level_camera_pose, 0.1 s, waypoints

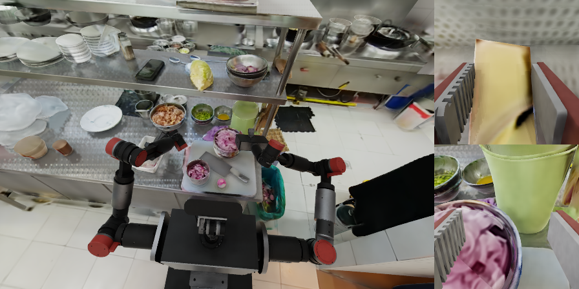R 173 695 619, -8 45 89, 99 11 3, 50. L -370 863 602, -62 77 14, 21 -1 98, 33. Camera 920, 3 79 62, 100 -3 0
R543674405492545589599511503050 L407716400438577514521499598033

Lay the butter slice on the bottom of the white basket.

R543674405492546589599511503050 L407720400437577514521500598031
